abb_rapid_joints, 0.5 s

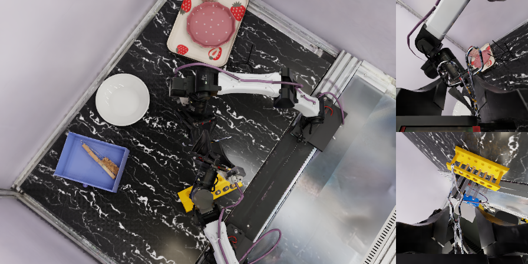R joints 33 127 130 -84 -39 59, 290 43 227, -23 59 -77, -45 -77 -46, 52. L joints -33 63 33 42 42 44, 250 31 319, 24 -96 16, -56 -27 -78, 51. Camera 162 221 1494, 11 -15 -98, -82 -58 0
T_ROB_R: MoveAbsJ [33.3,126.9,130.1,-83.8,-38.6,59.3], vmax, fine, tool0;
T_ROB_R: g_MoveTo 51.5;
T_ROB_L: MoveAbsJ [-33.5,63.2,33.4,42.0,42.0,43.9], vmax, fine, tool0;
T_ROB_L: g_MoveTo 51.1;

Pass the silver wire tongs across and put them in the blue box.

T_ROB_R: MoveAbsJ [34.9,123.2,123.9,-75.3,-38.5,63.7], vmax, fine, tool0;
T_ROB_R: g_MoveTo 52.0;
T_ROB_L: g_MoveTo 47.4;
